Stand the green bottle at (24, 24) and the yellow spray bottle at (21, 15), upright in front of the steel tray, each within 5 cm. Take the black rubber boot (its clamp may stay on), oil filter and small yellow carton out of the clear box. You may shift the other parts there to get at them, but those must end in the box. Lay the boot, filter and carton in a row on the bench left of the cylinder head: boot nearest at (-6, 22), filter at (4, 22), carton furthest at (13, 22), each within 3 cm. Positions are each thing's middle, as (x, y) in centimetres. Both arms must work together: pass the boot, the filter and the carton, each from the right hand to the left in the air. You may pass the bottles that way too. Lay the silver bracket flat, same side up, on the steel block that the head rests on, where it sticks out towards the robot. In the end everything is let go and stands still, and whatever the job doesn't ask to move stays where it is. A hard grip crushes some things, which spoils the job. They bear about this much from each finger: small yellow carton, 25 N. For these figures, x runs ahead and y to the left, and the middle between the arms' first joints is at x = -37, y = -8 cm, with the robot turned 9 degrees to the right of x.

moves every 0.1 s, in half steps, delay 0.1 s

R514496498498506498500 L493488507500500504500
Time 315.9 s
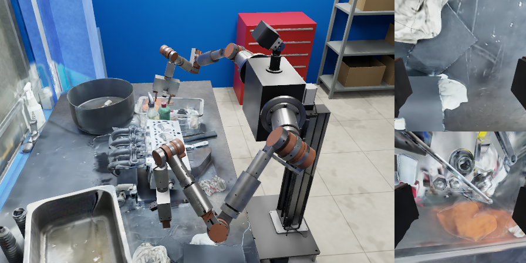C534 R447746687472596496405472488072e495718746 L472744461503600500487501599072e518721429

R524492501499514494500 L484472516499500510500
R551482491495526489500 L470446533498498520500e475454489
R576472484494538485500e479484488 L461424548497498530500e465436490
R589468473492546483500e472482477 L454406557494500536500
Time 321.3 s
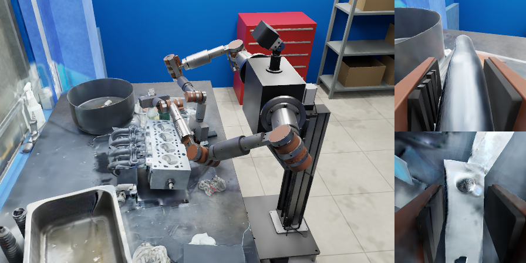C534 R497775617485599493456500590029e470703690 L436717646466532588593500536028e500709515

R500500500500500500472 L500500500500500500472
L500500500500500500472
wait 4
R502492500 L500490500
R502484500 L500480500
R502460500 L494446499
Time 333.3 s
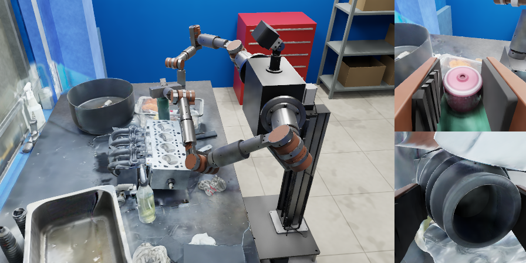C534 R477759675498598483499517598059e499684762 L454694634471533590595500531026e498711506

Re496484500 L500378480e467410488
L500394464e469420472
L493420435500502502490
L493438415
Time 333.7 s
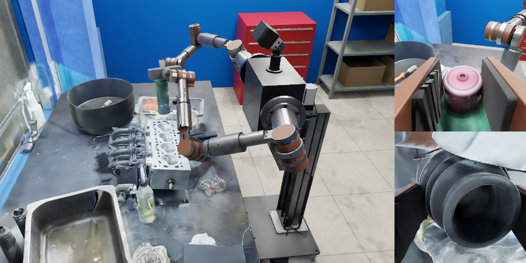C534 R477759675498599483499517599059e498683762 L455669629472532590596499529026e491695503

L492460392500502502490
L493474379
L488482370500502500490e500528422
L488484368e506532428
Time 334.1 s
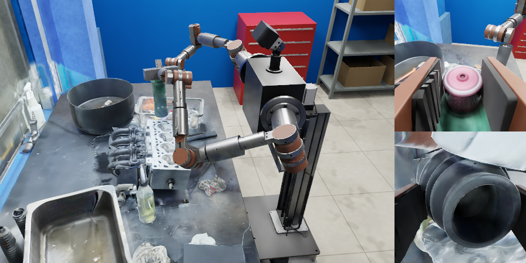C534 R477759676498599483499517599058e498683762 L453661605474533591596500527026e488693486

Re496486500 L490482370504502498490
Re496484498 L490484368
L488486366500502500490
L488486366e516508425
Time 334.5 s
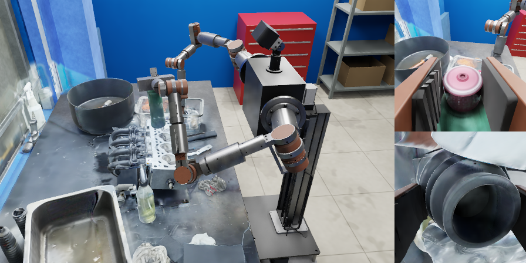C534 R477759676498599483499517599058e498681762 L452658576477532592597499525026e490697468

L488482366500502500490e519510434
L490482368
L488484366502500500490
L490484368502502500490
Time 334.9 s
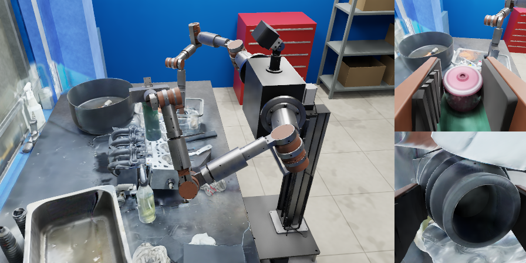C534 R477759676498599483499517599058e498681762 L450655547479533592597500522026e494697452

L488482366
Re498486498 L492482366500502500490
Re496484498 L492482368e522480450
L490482368502502500490e521476454
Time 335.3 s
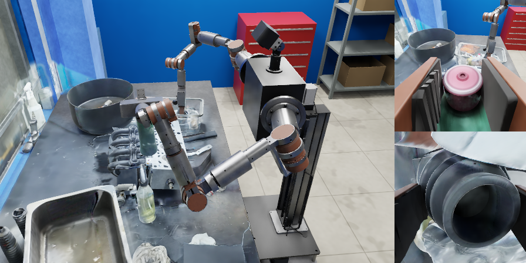C534 R477759675498599483499517599058e498679762 L448652518481533593598500520026e500694437

L490482368
L492482368500502500490
R502496500 L493488375
R502490500 L491492380
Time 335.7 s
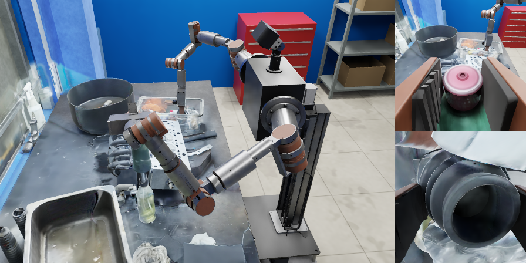C534 R477759675498599483499517599058e498679762 L447650490484533593598500517026e505687428

R504472498 L492522407502502500490
R508456499 L495548431
R507436495500496500490 L496586461
R507420493500494500490 L496612485
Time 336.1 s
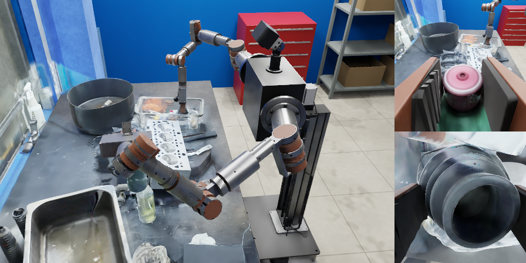C534 R479752675499599484498516599058e498676762 L445657471484532594599500516026e510686422

R505410487502478502490e485462486 L496628498
R504406484502464504490e476462477 L498634504
R499408476504446504490 L498632504
R499416472506432503490 L500628504
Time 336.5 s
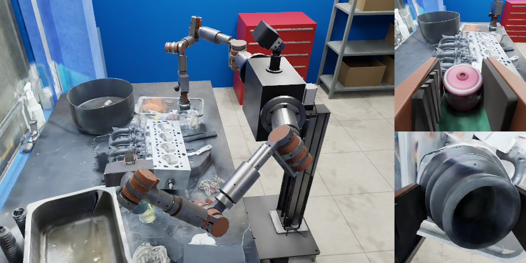C534 R481733673502599486476514596058e493670758 L445684470484532593599501517026e516704422

R497424457505426507490 L500618504
R494432447505422507490 L500612502
R493446433505422507490 L502592500
R492458423503422510490 L502576500
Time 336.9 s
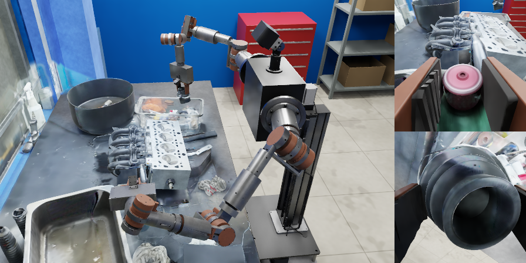C534 R480717664505600493426508567058e481665742 L445708470484532593599500517026e521718424

R491470413503420510490 L500552500
R492476409503418510490 L500534500
R492478405501418510490 L500518500
R492480403501422510490e472502390 L500510500
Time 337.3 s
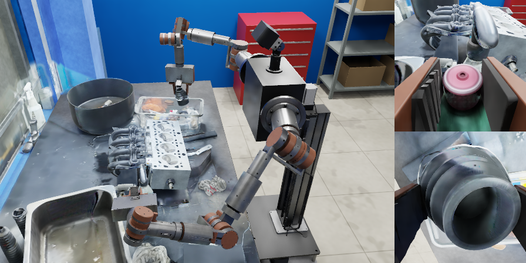C534 R478711645501600496400501510058e471662720 L445719470484532593599500517026e524723425

R495484399497422512490e479508395 L500504500500500500524
R497486395493422509490 L500500500500500500524
R497490395491424509490 L500500500500500500513
R499492393489422509490
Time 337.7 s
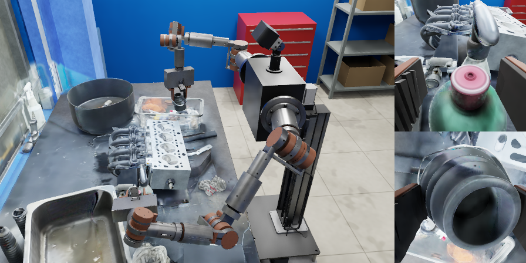C534 R476707623496600491414492450058e467663699 L445719470484532594599500516049e524723426

R501492394489420509490 L500486500
R499492393487422509490 L502472502
R500494405489432507490e505518432 L508442503500500500522
R501496418491442505490e507516436 L512414503500500500522
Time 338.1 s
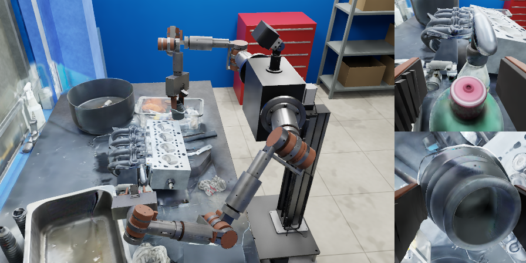C534 R476705600500598479459481411058e467665684 L445715471484531594599499517058e523722425

R502498442494462503490 L508426501
R502500466498478504490 L506448501
R500500484500488502490 L504474500
R498500496 L502494500
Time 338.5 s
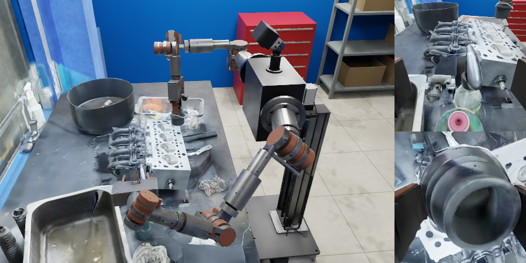C534 R476705589504597476484477404059e468668675 L446701472484531594599500517072e521717424

hold
hold
hold
L497502512e498500502
L487502547498502500500e491500509
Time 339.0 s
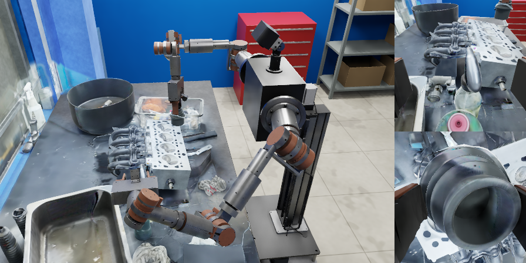C534 R476705589504597476485477404058e468667675 L447700472484531594599500517072e521717424

L480506592496504498500e482500518
L481508635496508498500e475504527
L492508668498512500500e468504537
L511506694500516502500e467506543
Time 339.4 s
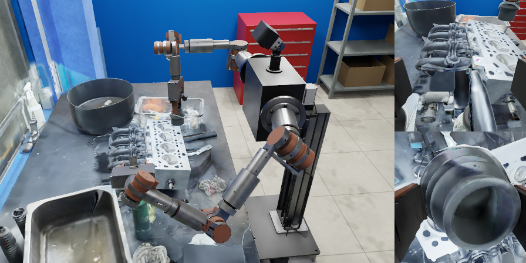C534 R476705589504597476485476404058e468667675 L443702495488533593599499513072e517717428

L537502711502518502500e465504546
L565498714504522500500e467504549
L589496701508524501500e466504551
L602490676510522501500e473504547
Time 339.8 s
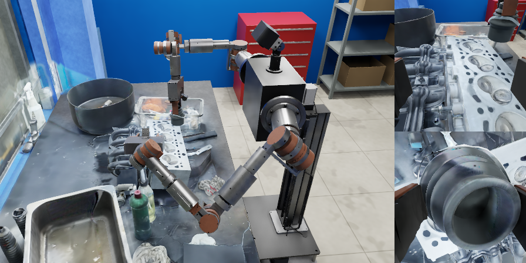C534 R476705589504597476485476404058e468667675 L452701540500530595600500500072e510718438

L602490640508522499500e477502542
L586492602508518499500e482500532
L554496556504510498500e492502517
L522498518e497500508
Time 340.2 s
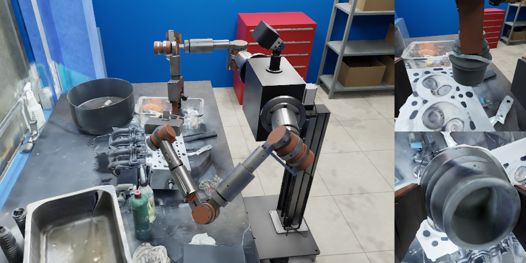C534 R476705589504597476485476404058e468667675 L471699567513524596599500486072e505719445

L504500502
hold
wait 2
L503500512
L505502525504500500500
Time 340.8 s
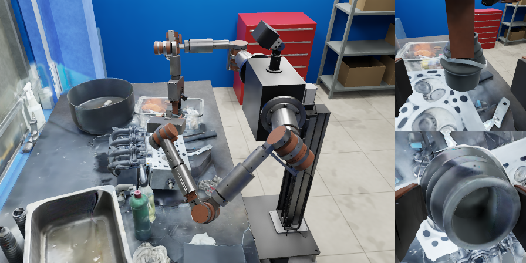C534 R476705589504597476485476404058e468667675 L472699569514524596599499485072e505719447

L511506545506500499500
L515510564506500499500
L516508560506500499500
L513508552
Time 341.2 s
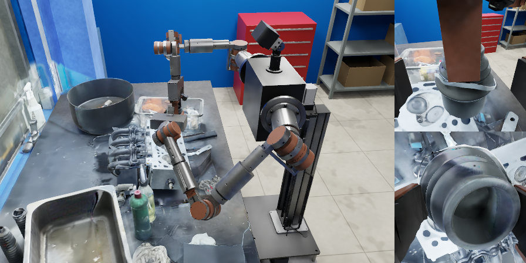C534 R476705589504597476485476404058e468667675 L474700580514520597599500486072e504722453

L508506541
L507504531
L504504521
L502504514
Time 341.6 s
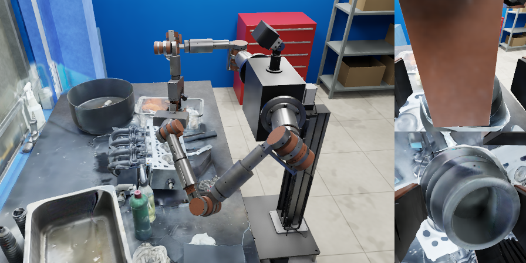C534 R476705589504597476485476404058e468667675 L476702588514519597599500486072e503724459

L501500508500500500460
L502500502500500500460
L500500500500500498460
L500500500500500498460
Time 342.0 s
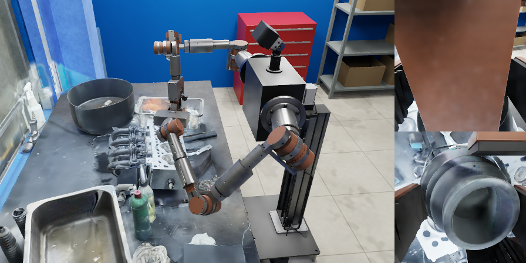C534 R476705589504597476485476404058e468667675 L476702589514519597599500486062e503724460

L500500500500500500460
hold
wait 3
R500500500500500500514
R500500500500500500510
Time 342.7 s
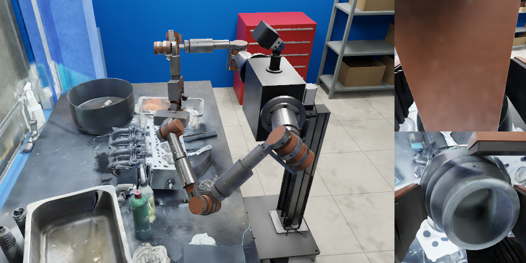C534 R476705589504597476485476404061e468667675 L476702589514519597599500486061e503724460

hold
L500500500500500500460
L500500500500500500460
L500500500500500500460
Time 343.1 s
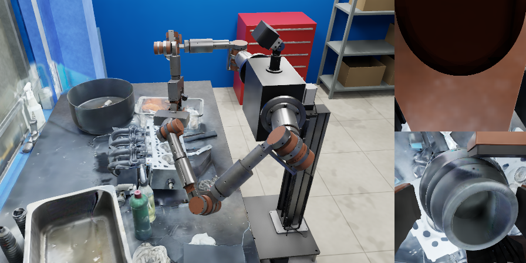C534 R476705589504597476485476404068e468667675 L476702589514519597599500486059e503724460

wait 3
R500488502
R499478506
R497464514500502500500
R494450521498504498500
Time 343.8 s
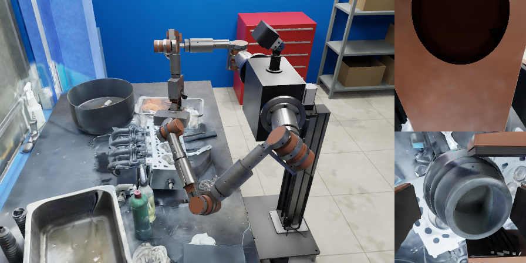C534 R476702590504597476485477404068e468665676 L476702589514519597599500486059e503724460

R485458545499514494504 L508500481
R477470564499524492500 L518500464500502500490
R464496587496536485500 L532500429500504500490
R454520606496546481500 L547498400500506498490
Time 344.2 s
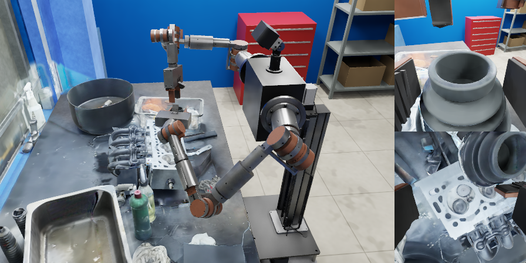C534 R472694601506596474470476408072e467663685 L480701584516518597599499484059e505725455

R449534617496552479500e499556619 L551500385500506498490
R451538619496554477500e509562624 L551502381500504500490
R451542619497554475500 L553502381498504500490
R449542621494554477500 L553502379498506498490e571482399
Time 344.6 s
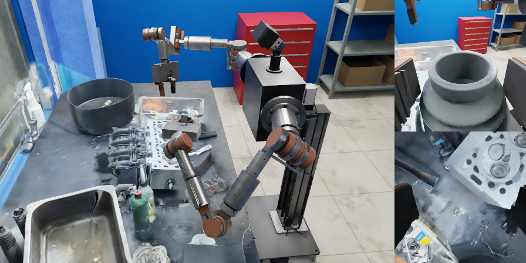C534 R462701625510594468433482428072e468673711 L492701559521517596598499479059e517726435

R451546619496552479500 L551504381
R453550618498548480500 L551508383498504498490
R458562606498540484500 L548520391
R463574597498534486500 L543530396500502498490
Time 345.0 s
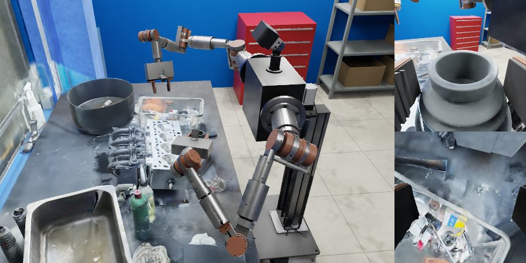C534 R452711650511591461410492458072e476681735 L504701533525518595597498475060e534723416

R473588586499524488500e549544566 L540552406498504498490
R478600574501516492500e547544553 L533570417
R484600559501510494500 L530588427
R489594549500506496500 L527602433e584518489
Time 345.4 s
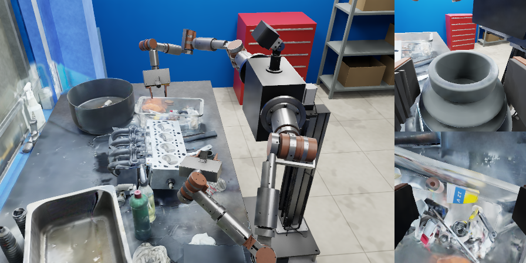C534 R446729666511590457404498473072e486688749 L512714514527518594596498472060e554724407

R495566532 L525608440e573520498
R500542520 L522612446
R499520508 L516606460
R502506502 L511598473
